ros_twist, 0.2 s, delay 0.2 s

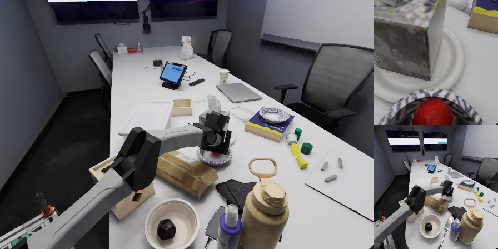R 679 33 22, 73 27 -63, 36 -93 2, 67. Camera 135 -328 561, 60 60 -52, 69 -72 -4

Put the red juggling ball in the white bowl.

twist: {linear: {x: 0.001, y: 0.000, z: 0.002}, angular: {x: 0.00, y: 0.00, z: 0.00}}
gripper: {position: 0.067}
